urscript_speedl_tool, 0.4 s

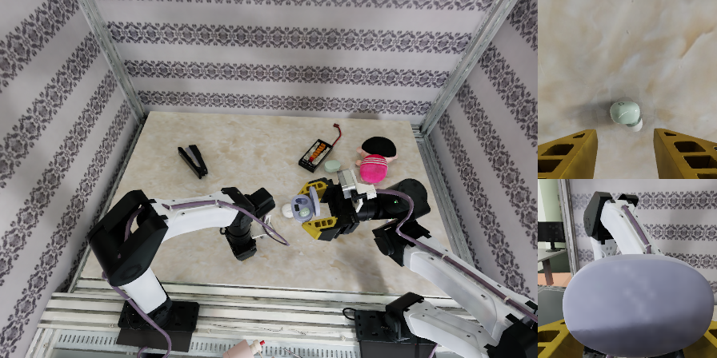R 73 494 271, -99 -10 -12, -12 -1 99, 58. L -76 800 312, -2 100 -2, 46 0 -89, 34. Camera 837, 0 82 57, 100 -1 0

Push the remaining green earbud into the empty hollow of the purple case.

speedl(in_tool([0.000, 0.000, 0.000, 0.00, 0.00, 0.00]), a=5) # right
rq_move(115) # right
speedl(in_tool([0.002, 0.000, 0.031, -0.01, 0.01, 0.01]), a=5) # left
rq_move(161) # left
